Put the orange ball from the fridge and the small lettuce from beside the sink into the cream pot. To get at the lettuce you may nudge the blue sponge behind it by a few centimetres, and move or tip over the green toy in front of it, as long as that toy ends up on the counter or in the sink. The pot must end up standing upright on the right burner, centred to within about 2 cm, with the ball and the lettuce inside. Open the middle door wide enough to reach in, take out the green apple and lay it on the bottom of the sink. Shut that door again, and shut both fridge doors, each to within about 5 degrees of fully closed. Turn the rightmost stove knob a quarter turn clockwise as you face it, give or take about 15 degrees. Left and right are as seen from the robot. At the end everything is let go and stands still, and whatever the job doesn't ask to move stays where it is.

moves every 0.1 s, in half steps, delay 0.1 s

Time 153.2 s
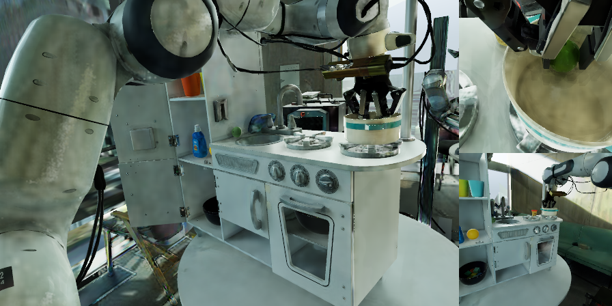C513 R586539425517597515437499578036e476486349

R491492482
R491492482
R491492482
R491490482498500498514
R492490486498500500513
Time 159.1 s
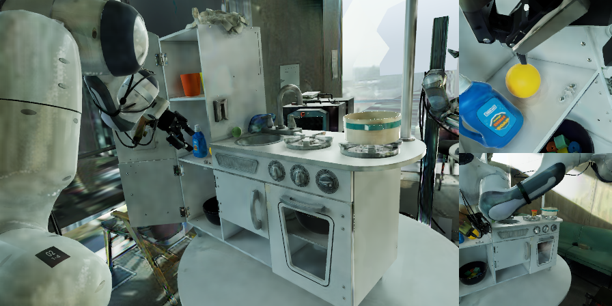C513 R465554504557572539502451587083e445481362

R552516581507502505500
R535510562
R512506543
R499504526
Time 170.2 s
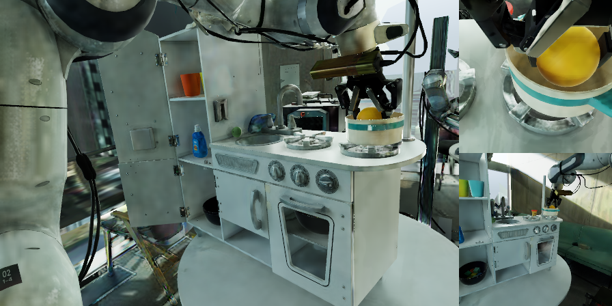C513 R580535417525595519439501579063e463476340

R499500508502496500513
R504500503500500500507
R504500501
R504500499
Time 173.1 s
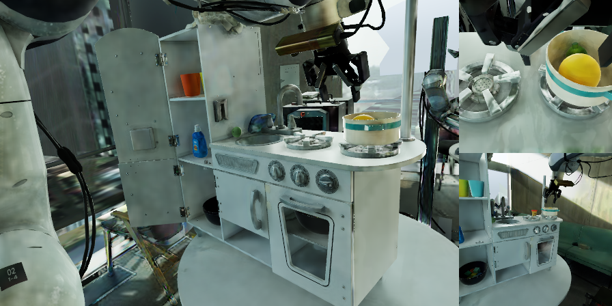C513 R560521419526594521437500578076e449470331

R308572492506500489470
R320588495508500489470
R335610502508500489472
R350622506508500489481
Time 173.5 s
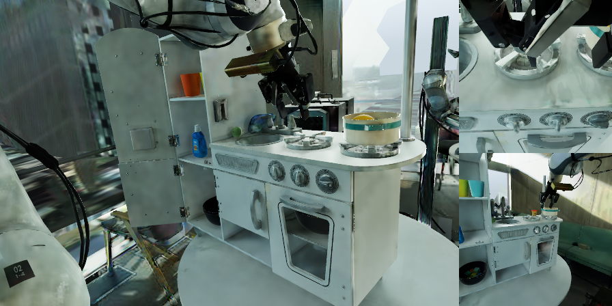C513 R534530423529593524437500578059e434468320

R362630509506500489491
R368630512506502489500
R377632516506502489500
R385632519508500489500
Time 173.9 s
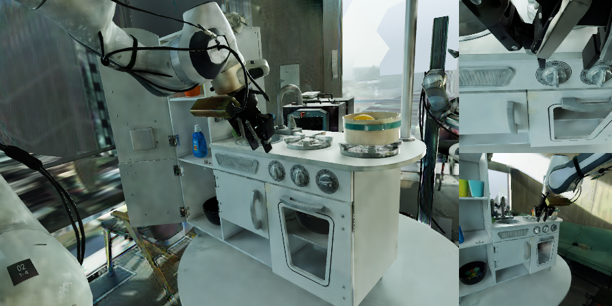C513 R514549428532591526438500578045e427468316

R412642524508500491500
R438650529505500493500
R473654538
R497658546
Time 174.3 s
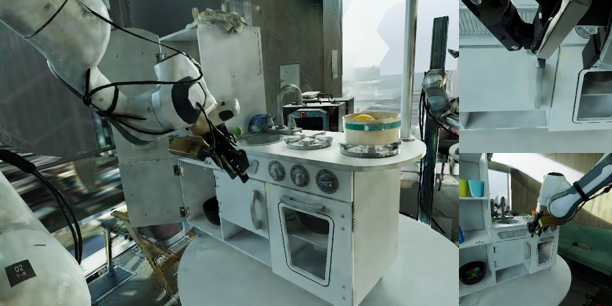C513 R500569433536589528438501578045e427468320

R522638555
R538618560
R545584561
R544558559
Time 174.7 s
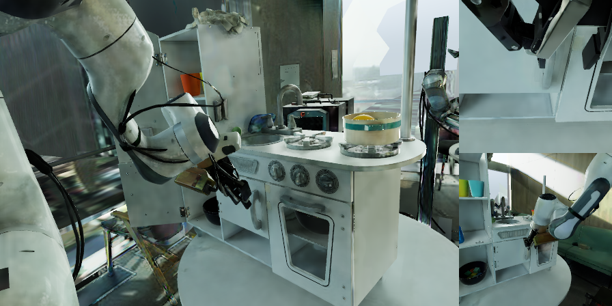C513 R502589439538588527438502579045e439469334

R535536549
R525524539
R514512525
R508504512
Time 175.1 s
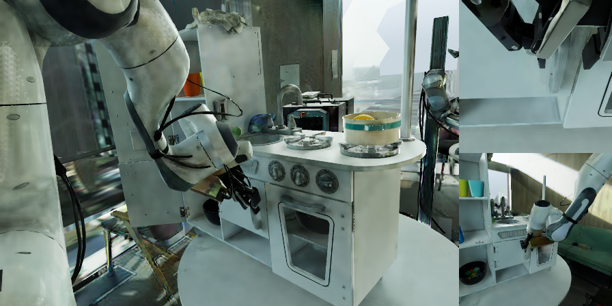C513 R507596445536589528438500579045e451472341

R504500503
R502498498
R501498496
R501498496
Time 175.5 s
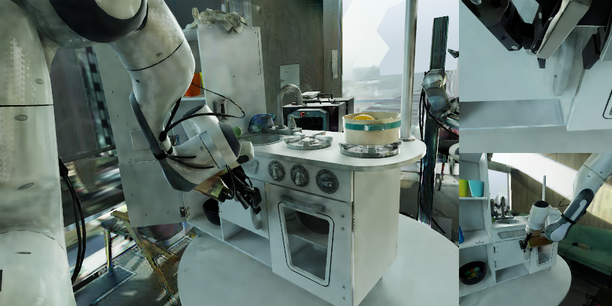C513 R508596447536589529438500579045e453473342

R501498496500500498460
R501498494500500498460
R501496494500500500460
R499496494500500500467
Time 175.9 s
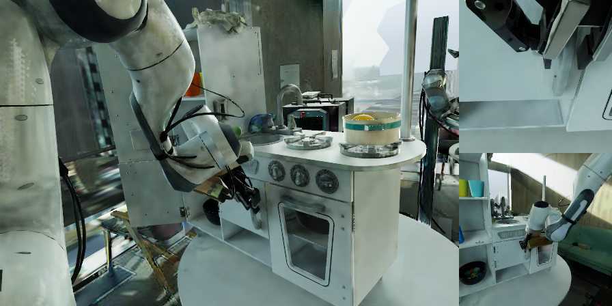C513 R508596447537589529438500579029e453473342

R499496496500500500477
R496496497500500500486
R494496497500498500487
R494496497500498500487
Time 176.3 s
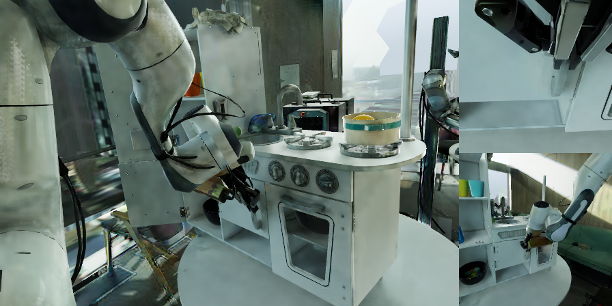C513 R508596447537588529438500579013e453473342

R494496497500498500487
R494496497
R494496497
R496496499
R498496500
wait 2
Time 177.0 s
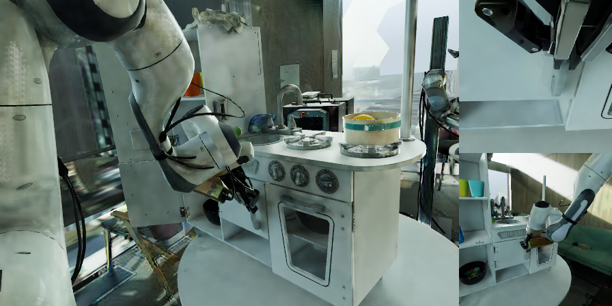C513 R508596446536589529438500579013e452473341

hold
hold
hold
hold
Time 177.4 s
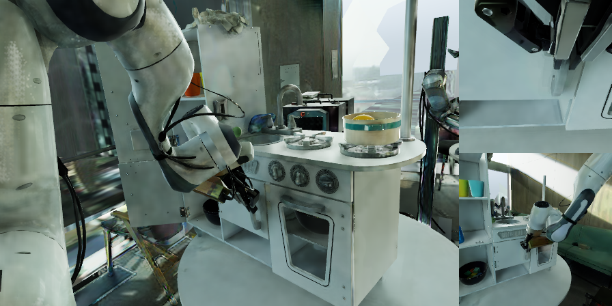C513 R508596446536589529438500578013e452473341

R478496488500514500490
R456496475500526500490
R418496460500548500490
R388496448498562502490
R365496452498572502490
R353496460497574504490
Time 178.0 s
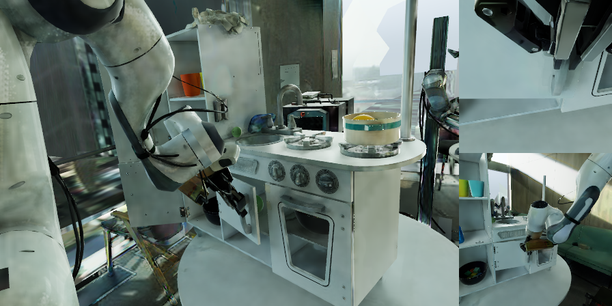C513 R498596441540589520455500589013e445471339

R353494479499576504490
R357494491499576504490
R366492509499576504490
R372492521497578504490
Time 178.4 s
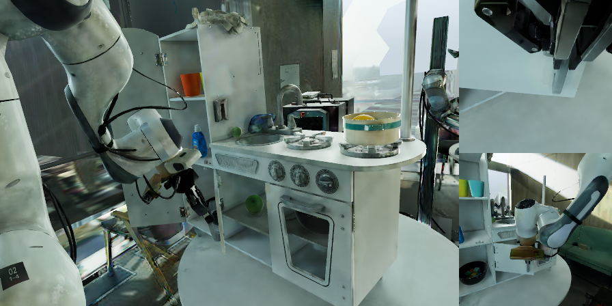C513 R474597438540591506489499599014e437470338

R380492534495580503490
R380492545495580503490
R386492556495578503490
R388492564495576503490
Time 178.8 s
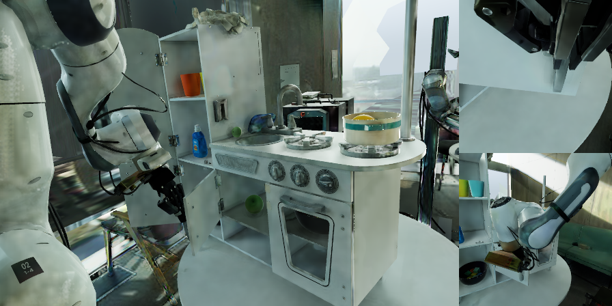C513 R456597443537593493524497597014e440472346

R407492562493566503490
R422492559494558501490
R439492545494544501490
R452492538494534501490
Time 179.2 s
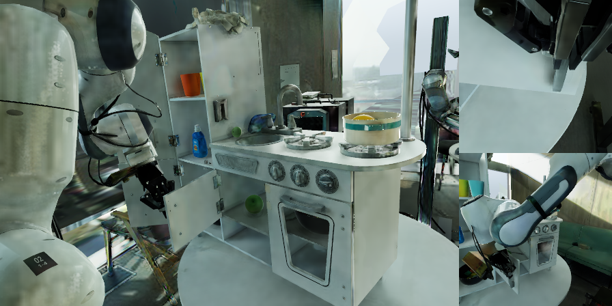C513 R444597452532593484550498587014e445478357

R465492524494524501490
R475492514494516501490
R482492507494512501524
R485492503494508499524
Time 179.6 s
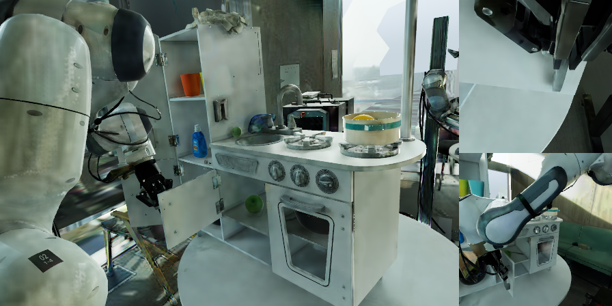C513 R441597455530593481557498582014e446481362

R487492502494508499524
R492498500494508499516
R502508500496508499507
R506514501498508500500
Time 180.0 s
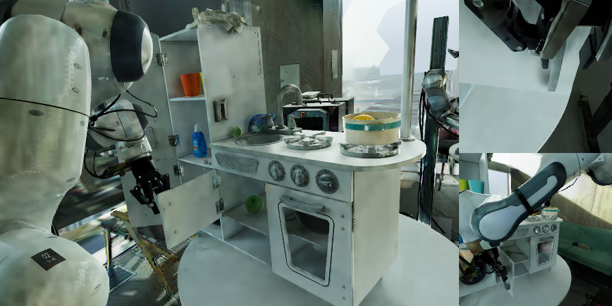C513 R438594455531593479558499581038e445481363

R508518501
R506516501
R506510503
R506502503
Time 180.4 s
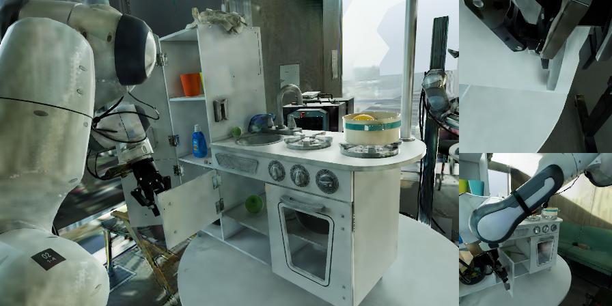C513 R439596455529593477561501579038e446482364

R504498503
R504496503
R502496500
R502496500
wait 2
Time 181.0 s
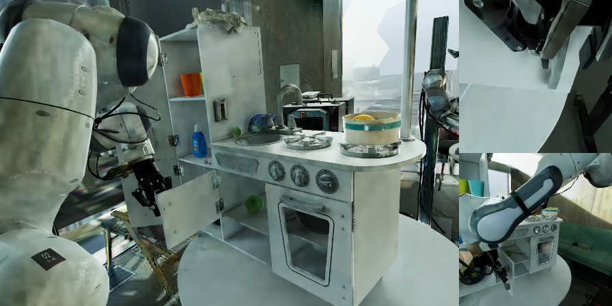C513 R439596455529593477561501579038e446483365

hold
hold
hold
hold
hold
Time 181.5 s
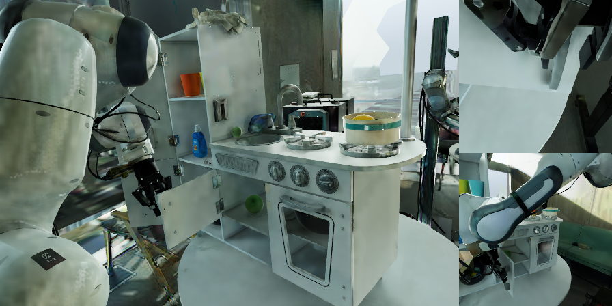C513 R439596455530593477561500580038e446483365

hold
hold
R501502496
R501502496
hold
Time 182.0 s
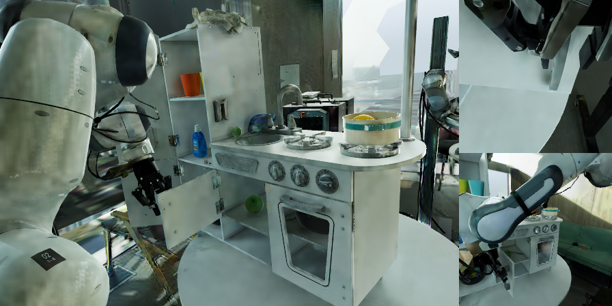C513 R439596455530593477560500580038e446482364

hold
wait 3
R495478507499490496500
R490454510496482491500
R478408518493464480500
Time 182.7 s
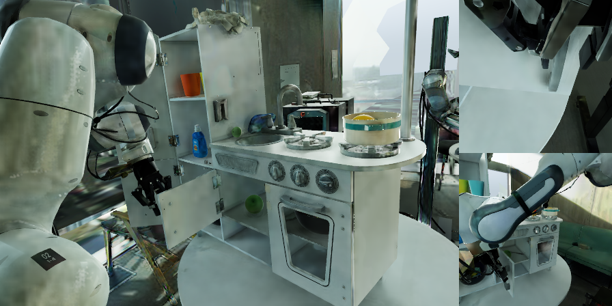C513 R439595455531592478559499580038e445482364

R467366522487452473500
R469348523486444467500
R474346520484442466500
R512380502484444466500
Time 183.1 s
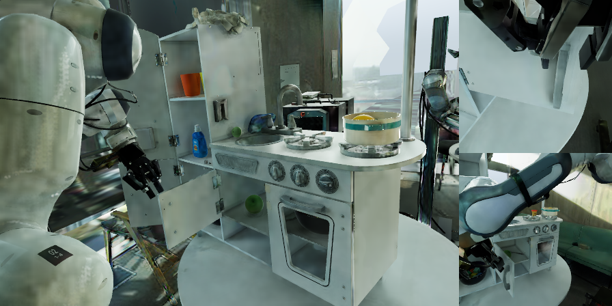C513 R435578458548587484540495592038e440480361

R545412486482448468500
R596448463482446468500
R635470440480442464500
R661484424481438462500
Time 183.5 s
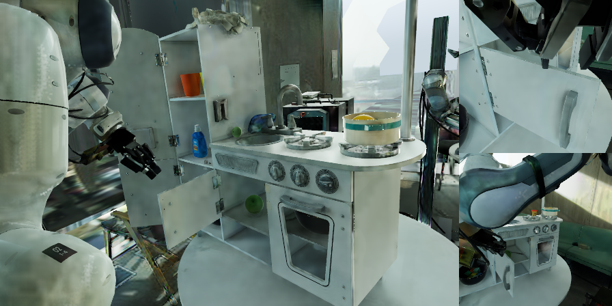C513 R440565458564577495513496599038e435475353

R673486412483434460500
R667490413483430460500
R656494417485428461500
R626512438489428463540
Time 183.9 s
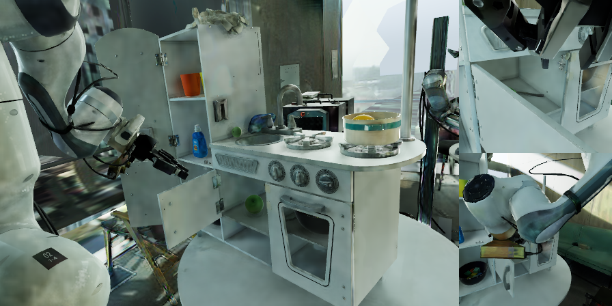C513 R465566449576564512482503598038e430469336

R597530461492430468540
R563548487492434476540
R543558508495442483535
R531562528498448487526
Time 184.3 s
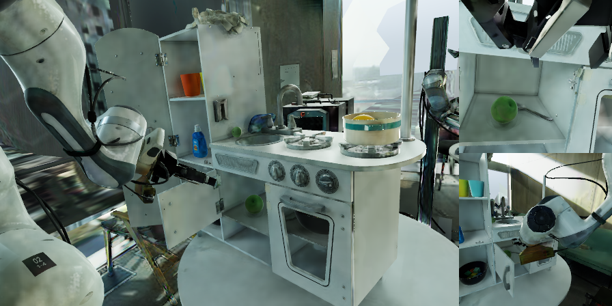C513 R481571443577552537450513586063e426468325

R526562544500452490517
R531572565500454492508
R536580578499456494500
R548588601500464498500
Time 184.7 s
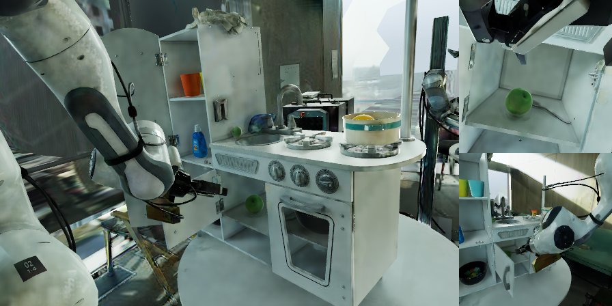C513 R485580445569546556431519570084e431468329

R559592619502472500500
R560582625502482502500
R560572625504492503500
R550554611506496501500
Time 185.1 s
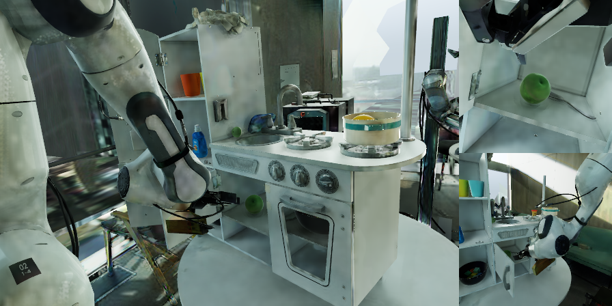C513 R492592454561547564422521559084e444472342

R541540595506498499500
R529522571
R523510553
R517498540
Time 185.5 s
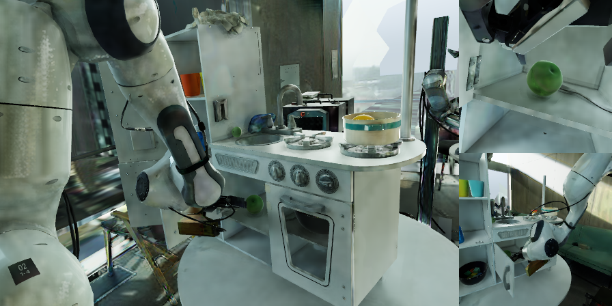C513 R496599463559548565421519558084e453477351

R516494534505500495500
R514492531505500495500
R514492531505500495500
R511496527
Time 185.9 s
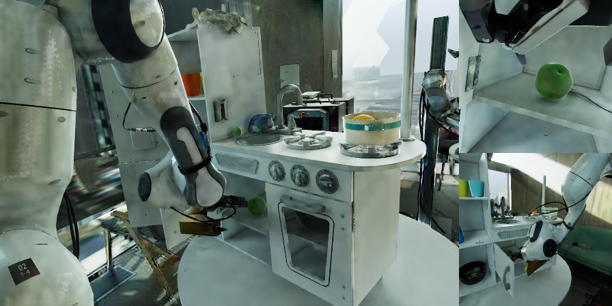C513 R497599465560547565421519559084e454478353

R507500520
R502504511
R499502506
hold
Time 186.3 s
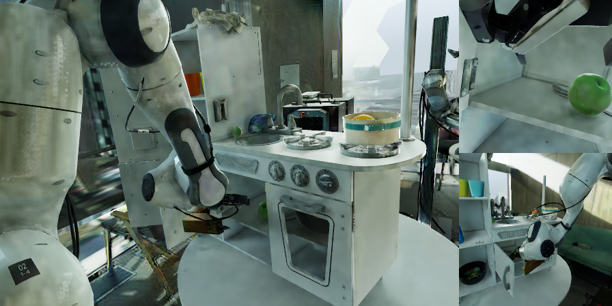C513 R499599467560546566421519559084e455479354

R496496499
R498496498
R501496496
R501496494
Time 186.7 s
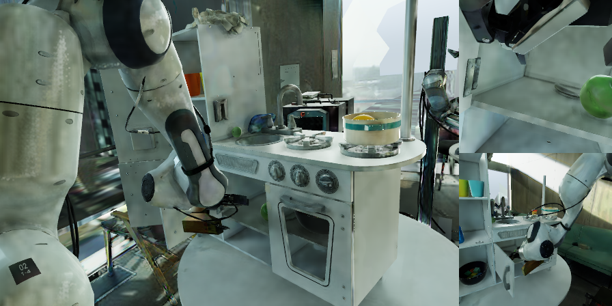C513 R498599468560545566421519559084e455479355

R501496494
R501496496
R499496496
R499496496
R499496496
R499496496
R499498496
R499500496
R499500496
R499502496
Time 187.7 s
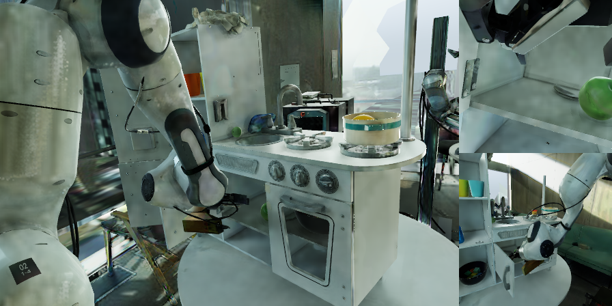C513 R498599468560545566421519559084e455479354

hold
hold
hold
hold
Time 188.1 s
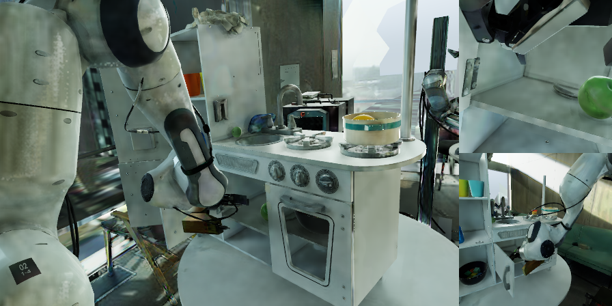C513 R498599467560545566421519558084e455479354

hold
R517502497497516504500
R532504494495532505500
R550506491492550509500
R560508495490560510500
R571522501492564513500
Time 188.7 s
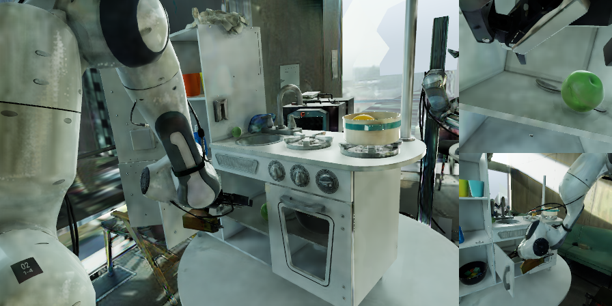C513 R503598464569549553433518572084e455479355

R578538509492562513500
R585560524496550511500
R591580537498536510500
R582582540500522508500
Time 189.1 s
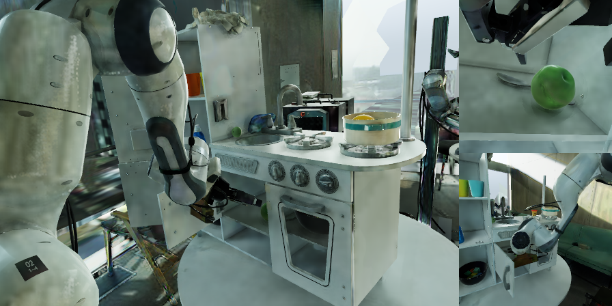C513 R513599463580553529456517588084e457482359

R572580538499512506500
R555564535499506504500
R541550532
R527534528
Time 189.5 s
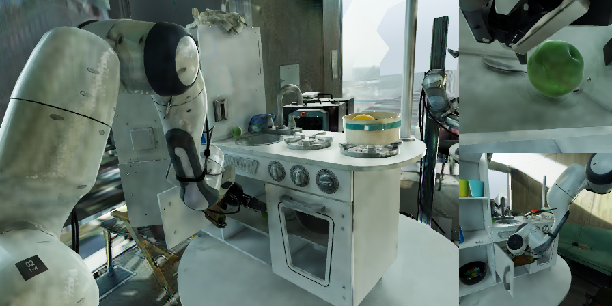C513 R523607466580555523463516591084e463489366

R518524522
R513520519
R509518516
R510518514
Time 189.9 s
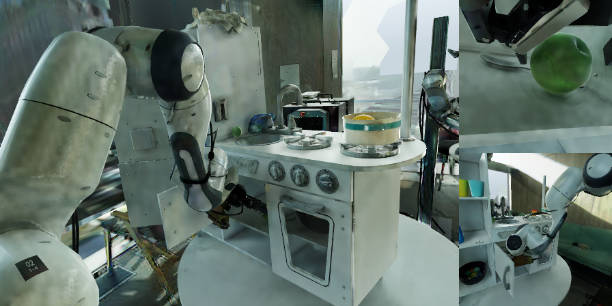C513 R524609467580555523463516592084e465491367

R510518514
R508516512498498500460
R505512507498498502460
R501506504500500502460
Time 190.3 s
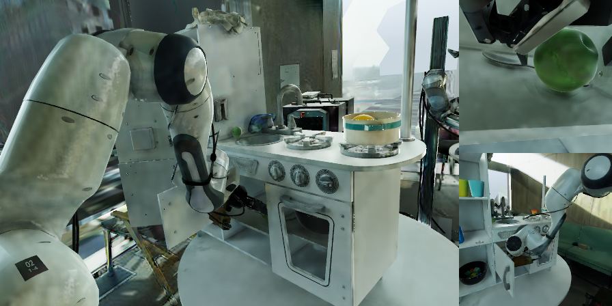C513 R525610468580555523462516591077e465492368

R500500502500500500460
R496498499500500500460
R496498499500500500460
R496498499500500500460
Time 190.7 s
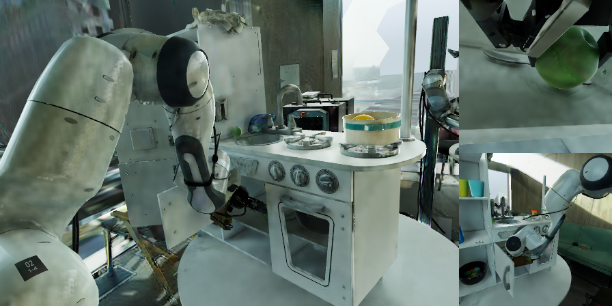C513 R526611469580555523462517591063e466493369

R496498499500500500460
R496498497
R499498496
R499498496
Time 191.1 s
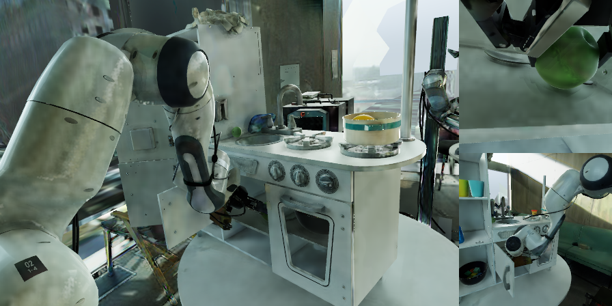C513 R525611469580555523462516591063e466493369

R501498496
R499500496
R499500496
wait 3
R483482493
R468464488
R430444471500492502490
R399428453499486504490
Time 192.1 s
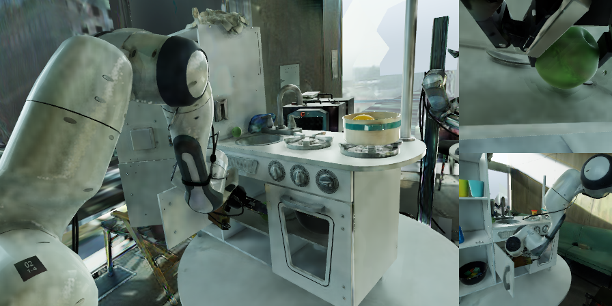C513 R523610469580555524461517591063e465492368

R370416433497480506490
R352412419497476507490
R357402414496476509490
R369394416496478511490
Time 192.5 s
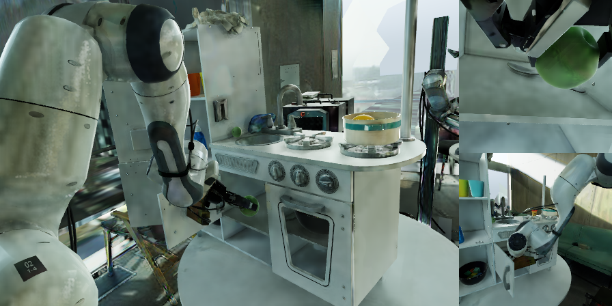C513 R505601464576557531452517586063e456482359

R405372429495486515490
R437352445496492520490
R464338463498498524490
R482334476499500524490
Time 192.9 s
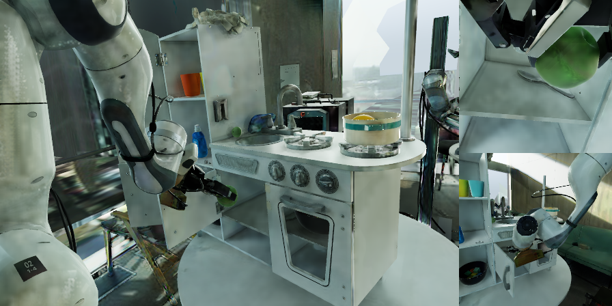C513 R491586455569564533445517582063e442472343

R491336482499500526490
R494338489499500526490
R493332495500500531490
R493324503500500531490
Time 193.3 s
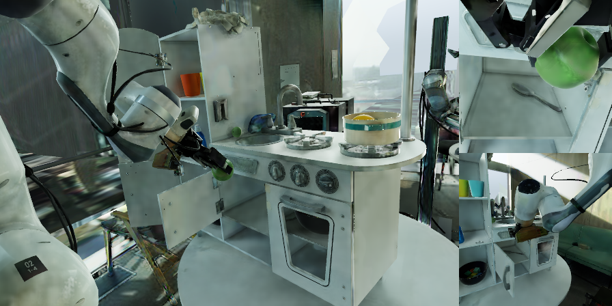C513 R490564452561574529445513582063e431468329

R508338520496500532490
R523360539494498531490
R553404573491492535490
R578442604489488537490
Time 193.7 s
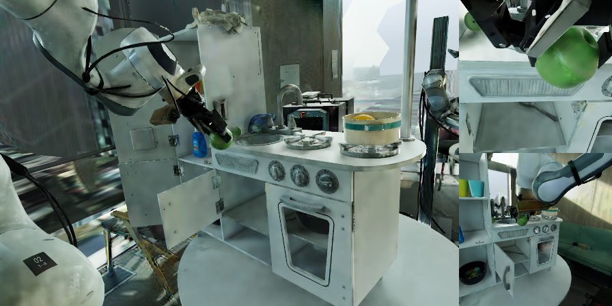C513 R492541452551582526444508583063e429468323

R603478633487486538490
R618500654485486538490
R615518658485486536490
R610524653487486534490
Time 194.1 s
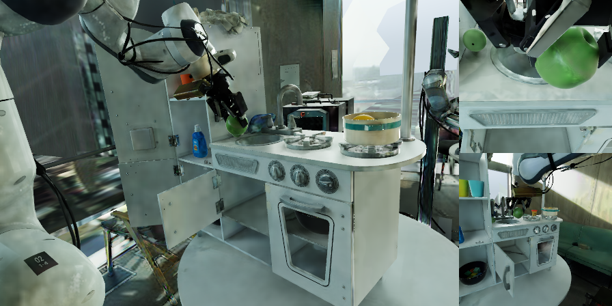C513 R505536464536591522438505578063e441470337

R586548628491490527490
R564566602496492522490
R535584572499496514490
R515592548502498511490
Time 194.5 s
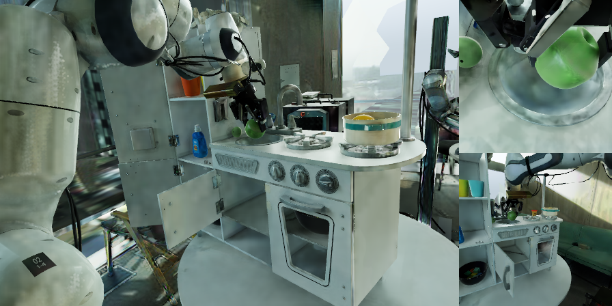C513 R518545478524596517434503575063e455480356

R506576532505498505490
R503560525507500503490
R503542519508500501490
R503530515508500501490
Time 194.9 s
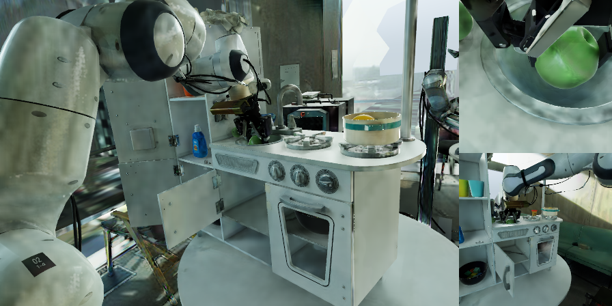C513 R519559481520597515433503574063e459484361

R506514513508502500490
R506504513508502500490
R506498513508502500490
R506496513508502500490
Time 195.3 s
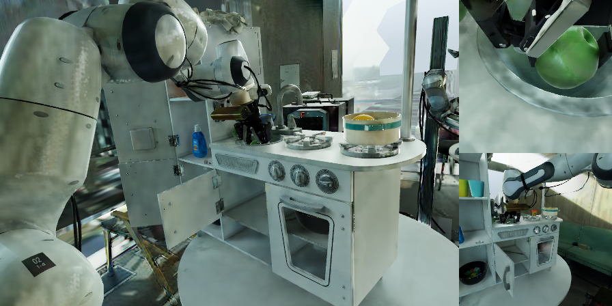C513 R519562481520597515433502574063e459484362

R506496513508502500490
R506496513508502500490
R504496509506502501516
R501496506504502501516
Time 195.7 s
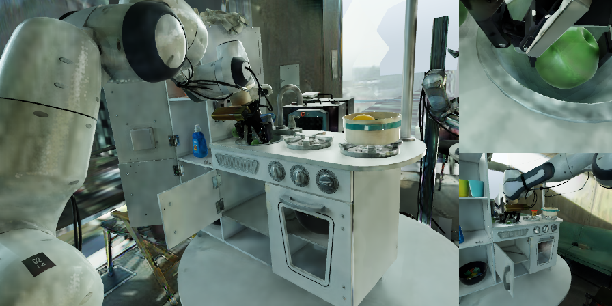C513 R520562482520596517433501574063e459484362

R497496504502502500516
R495496503500500500510
R496498501
R498498500
